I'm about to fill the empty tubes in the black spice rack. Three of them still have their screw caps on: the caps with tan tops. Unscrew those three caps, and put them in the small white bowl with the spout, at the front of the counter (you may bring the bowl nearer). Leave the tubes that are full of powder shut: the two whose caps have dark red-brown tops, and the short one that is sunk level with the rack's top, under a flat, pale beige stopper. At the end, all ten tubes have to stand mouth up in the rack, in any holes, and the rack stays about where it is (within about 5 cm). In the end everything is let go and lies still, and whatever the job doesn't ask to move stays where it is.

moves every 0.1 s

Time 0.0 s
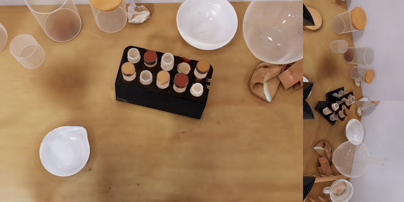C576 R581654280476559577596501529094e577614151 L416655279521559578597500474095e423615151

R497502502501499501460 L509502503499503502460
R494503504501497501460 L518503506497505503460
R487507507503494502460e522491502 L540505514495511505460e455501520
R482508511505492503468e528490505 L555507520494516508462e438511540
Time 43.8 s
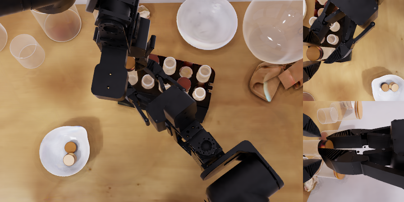C576 R487678314437517575576499564036e573647199 L489671313500600500401500516028e419584283

R499500502499499500460e510499510 L500498502
R500499500500500501469e511499508 L500498502
R500499500501500500473
R501499500500500500473
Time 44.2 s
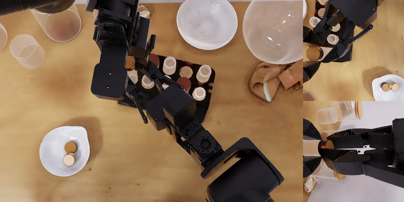C576 R487678315436518575576500565028e575647201 L489670314500600500401500516028e419584283

R501499500500500500473
hold
hold
L500500500500485500490
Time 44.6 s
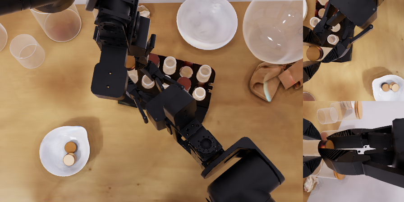C576 R487678315437517575576500564028e575647201 L489670314500600500401500512028e418585283

L500500500500471500490
L500500500500460500490
L500500499500454500490
L499499499501452500490e491523491
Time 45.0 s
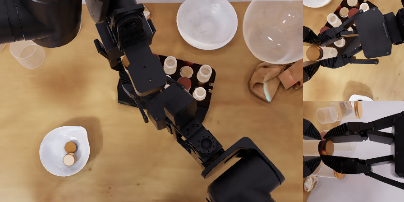C576 R487678315437517576577500564028e575647201 L489670314499600500411499454028e413589280

L499498499501452500490e499525494
L500498499500451499490
L501498500500451500490
R500502499 L501495500501457500490
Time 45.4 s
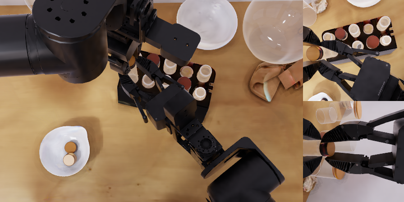C576 R487677315437517575577500564028e575647201 L489669314499600499461499408028e416596280

R500502499 L501494500501463500490
R500502499 L501490500501481499490
R500503499 L501487500500495500490
L501491499
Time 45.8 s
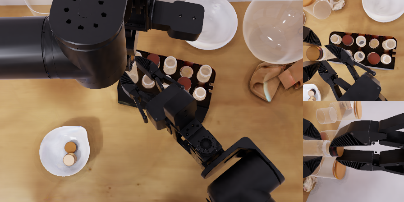C576 R487678315437517575576500564028e575647201 L489665314500600500485500401028e421597281

L502497499
L501501497
L500502497
L500502498
L501501498
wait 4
L495500495
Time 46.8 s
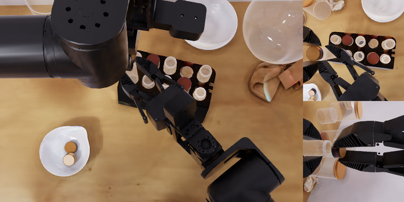C576 R487678315437517575576500564028e575647201 L489664314499600500485500401028e420596281

L489499490500501500490
L476505478500503500490
L467511468500504500490
L460523460500505500490
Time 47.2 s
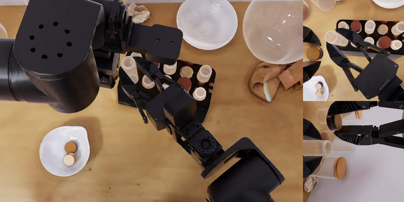C576 R487678315437517575576500564028e575647201 L478667305500600501481500402028e409598275

L459530458500506500490
L460537457499506500490
L462540459499506500490
L463542460499505500490
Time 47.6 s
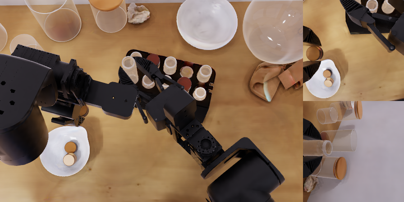C576 R487678315437517575576500564028e575647201 L462682289500600501473501404028e392603261

L464543461499504500490
L466541463498504500490
L467539464498504500490
L476528475
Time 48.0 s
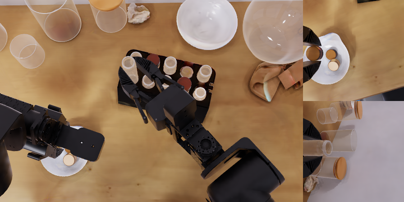C576 R487678315437517575576500564028e575647201 L450697276501600500467501406028e382604246

L483519482499501501490
L492509494
L495504498
L498501502
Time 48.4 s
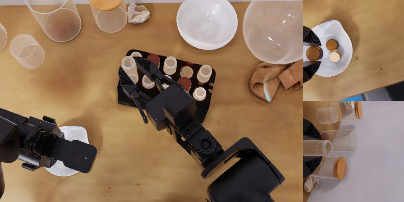C576 R487678315437517575576500564028e575647201 L447700273500600500466500406028e380604243

L498500502
L499500502
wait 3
L500507501
L500515501
L500519499
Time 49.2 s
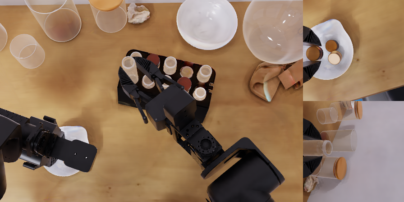C576 R487678315437517575576500564028e575647201 L446704274500600501466500406028e381605243

L500519498
L500512499500500500514
L501504499499500500511
L501500499499500500509
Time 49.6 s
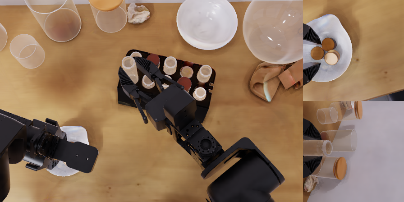C576 R487678315437517575576500564028e575647201 L446708273500600500467500406036e382607243

hold
hold
hold
L503492502
L504485503
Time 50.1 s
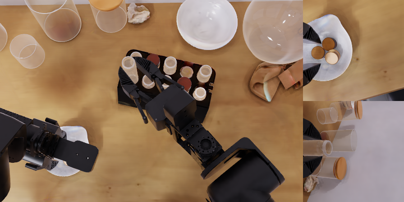C576 R487678315437517575576500564028e575647201 L446707273499600499467499406037e382606245

L514468513
L521455520
L532446532502501499500
L536445536
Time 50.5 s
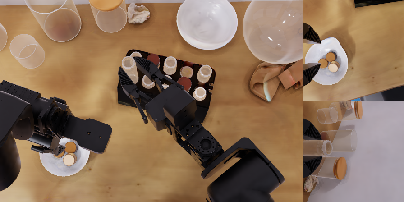C576 R487678315437517575576500564028e575647201 L455689281499600498467498406037e386603253

L539444540502502499500
L538445540502501499500e528488537
L539454543e533490537
L542463544502500499500
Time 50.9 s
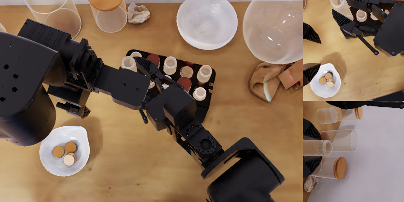C576 R487678315437517575576500564028e575647201 L472670296500600499465499406037e399599268

L542475544
L543483545
L533496535
L524504526
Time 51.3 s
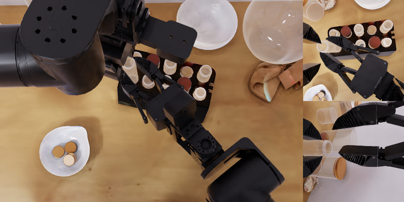C576 R487678315437517575576500564028e575647201 L487664311500600500465500406037e414597278

L511514513e514500506
L504519504e505503501
L498515500
L499510498
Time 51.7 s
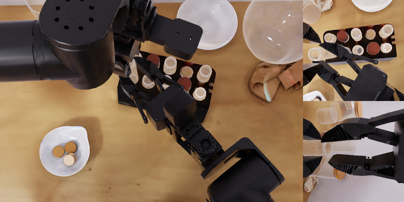C576 R487678315437517575576500564028e575647201 L489670314500600500466500406037e417598279

L500505499500501500463
L500503499500501500463
L499502499500501501472
L499501500501500500478
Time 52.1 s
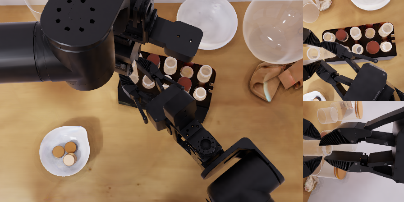C576 R487678315437518575577500564028e575647201 L489670313500600500465500406024e417599279

L499501500500500500478
L499501501500500500478
hold
hold
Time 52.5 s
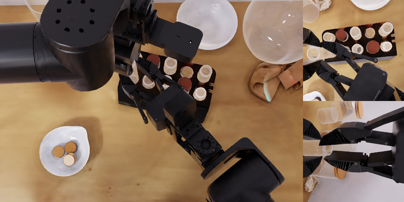C576 R487678315437518575577500564028e576647201 L489670313500600500464500407024e417599279

hold
R500498501500500500515
R500498500500500500515
R504497496500500500513
R508499493500500500506e514496498
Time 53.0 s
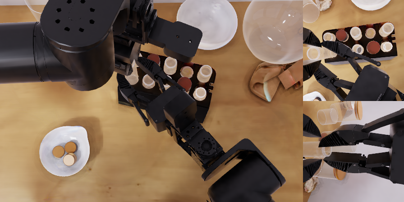C576 R488678313436518575576500565041e577646200 L489671313500600500464500407024e417599279

R517497483e523491490
R523493475
R527489470 L500505499
R529486470 L500511499
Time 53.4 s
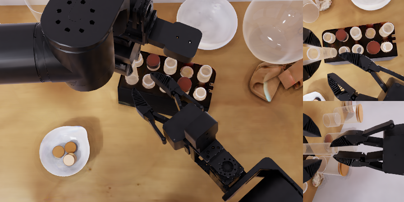C576 R496675303436518575576500565041e587641193 L489672314500600500465500406024e417600279

R522488477 L500522499
R515492485 L500530499
R508495494 L500530498
R504498499 L500526498
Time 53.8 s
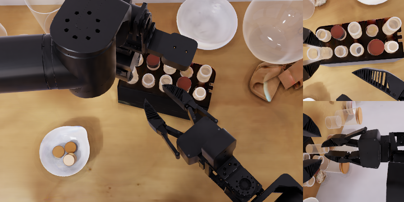C576 R501672297436518575576500565041e593637188 L489682314500600501465501406024e418604277

R501499501 L500517499
L501510499
L501504499500500500515
R501499501 L501502498500500500516
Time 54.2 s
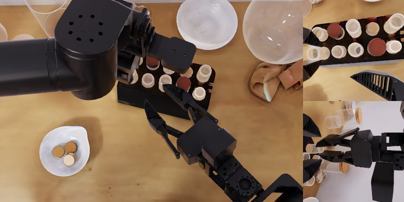C576 R501672297436518575576500565041e593637188 L489686314500600501465501406028e419606277

L501501498500500500513
L501500498499501500506
L501500498
L501500498
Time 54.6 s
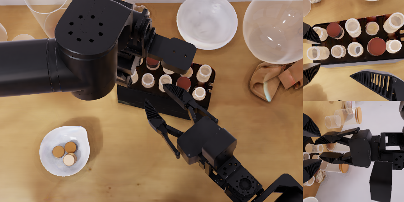C576 R501672298436518575576500565041e593637188 L489686314500600500465500407037e419606277

hold
R502498498 L501495499
R504495496 L501489499
R508490492500500500518 L495477496
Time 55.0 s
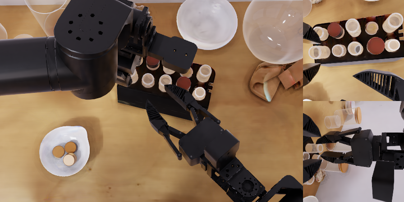C576 R503670296436518575576500565043e594635187 L488683313500600500464500407037e417605277

R510485488500500500518 L489469493
R511484486500500500514 L479466488501500500523
R511483486500500500506 L472467483501500500523
R509488490 L477476486501500500518
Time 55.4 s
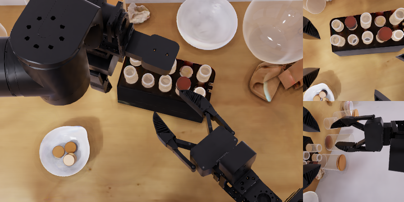C576 R507664291437518575576500564059e600630183 L479671308499600500465500406056e408599275

R506492493 L485484490501501499507
R503496497 L494493495
R500498499 L498497499
L502498500
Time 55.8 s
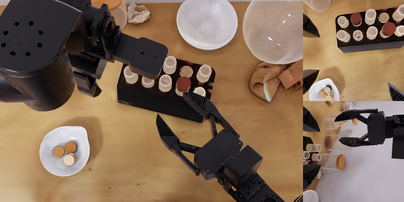C576 R508663290437518575576500564059e601628182 L476668306500600500465500406060e404597273

L502498500
hold
hold
hold
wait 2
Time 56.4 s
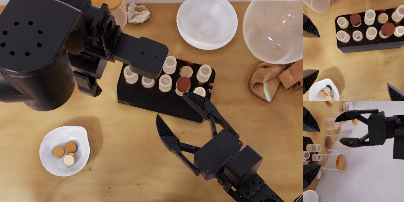C576 R508663290437518575576500565059e601628182 L476668306500600500464501407060e404597273

hold
hold
hold
hold
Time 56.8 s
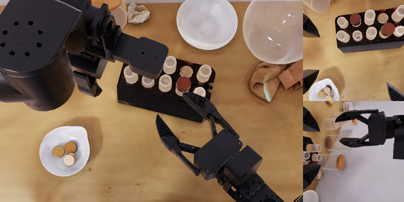C576 R508663290437518575576500565059e601628182 L476668306500600500464501407060e404597273

hold
hold
hold
hold
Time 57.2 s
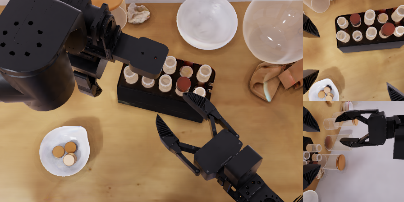C576 R508663290437518575576500565059e601628182 L476668306500600500464501407060e404597273

done
